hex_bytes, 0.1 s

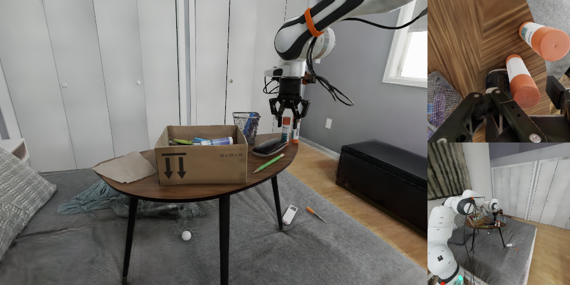R 261 224 857, 0 100 -3, 80 -2 -60, 53. Camera 300, 0 32 95, 100 1 0

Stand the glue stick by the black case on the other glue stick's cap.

80080080080080080068F
